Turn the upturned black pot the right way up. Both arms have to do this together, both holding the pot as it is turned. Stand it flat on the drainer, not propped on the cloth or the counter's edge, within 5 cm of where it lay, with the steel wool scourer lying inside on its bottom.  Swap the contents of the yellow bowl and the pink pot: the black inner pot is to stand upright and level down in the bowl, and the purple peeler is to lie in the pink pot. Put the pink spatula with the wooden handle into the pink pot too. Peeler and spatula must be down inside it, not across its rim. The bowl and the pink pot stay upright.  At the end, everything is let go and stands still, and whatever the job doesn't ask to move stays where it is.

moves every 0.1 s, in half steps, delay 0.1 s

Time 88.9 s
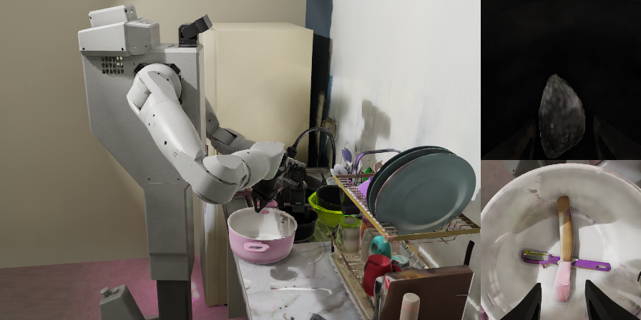C520 R517690630476596512552502586037e482623527 L556729665497596471400499507050e480671756 E500562

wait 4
L500482500
L500468500
L500446502
L506432506
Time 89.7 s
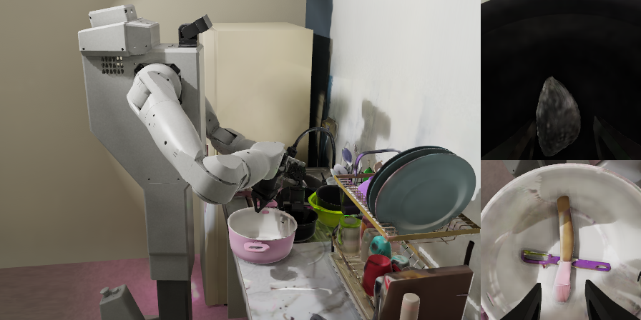C520 R517690630476596512552502586037e482623527 L555728665496596471400498508050e480671757 E500562

L508418512
L508412514e510482516
L503408520e507482524
L493412524
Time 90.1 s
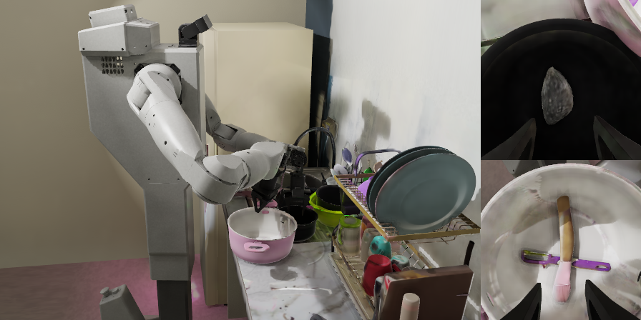C520 R517690630476596512552502586037e482623527 L556711667496596471400498508050e483667761 E500562

L473416537
L473414549
L471414555
L469416557
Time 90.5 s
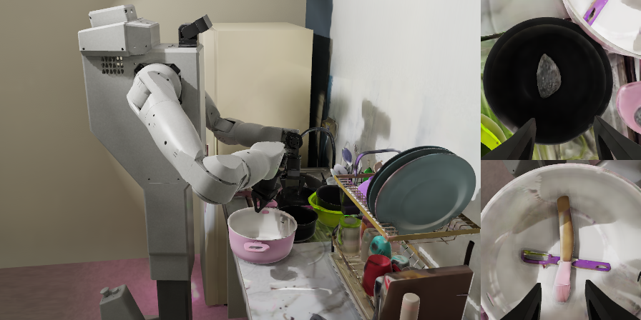C520 R517690630476596512552502586037e482623527 L551697672496595471400498508050e483663768 E500562

L479448535
L494480514e501480524
Le504488508
hold
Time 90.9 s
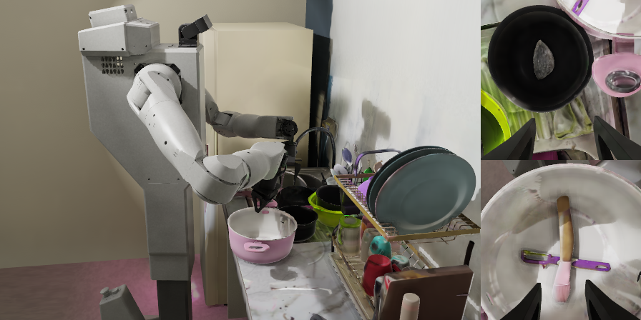C520 R517690630476596512551502586037e483623527 L547687680497596471400499507050e482658777 E500562

L504494502
L504494502
L504496502
hold
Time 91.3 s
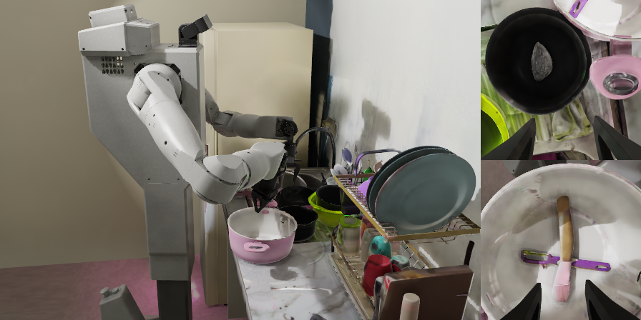C520 R517690630476596512551502586037e483623527 L547687679496596471400499508050e483657777 E500562

hold
L500496500
hold
hold
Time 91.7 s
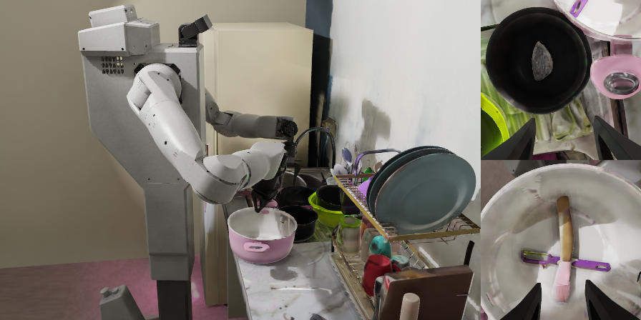C520 R517690630476596512551502586037e483623527 L547687679496596471400499508050e483657777 E500562

hold
hold
hold
hold
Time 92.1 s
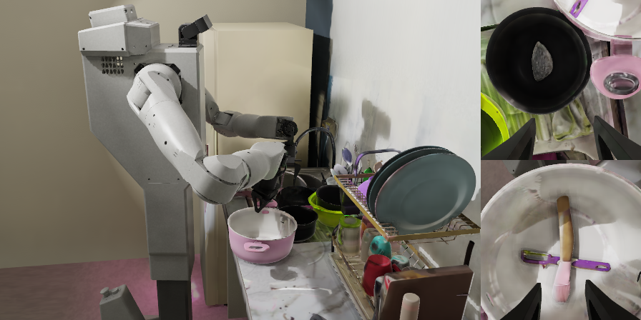C520 R517690630476596512551502586037e483623527 L547687679496596471400499508050e483657777 E500562

hold
hold
hold
hold
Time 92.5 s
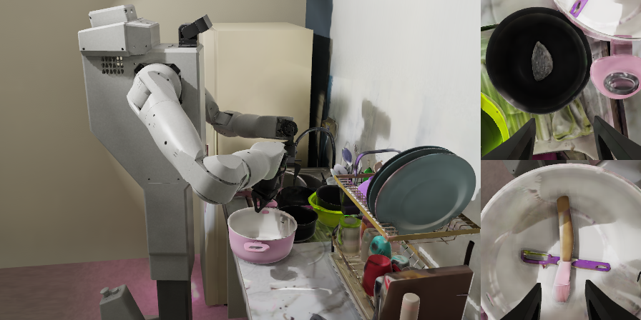C520 R517690630476596512551502586037e483623527 L547687679496596471400499508050e483657777 E500562

done
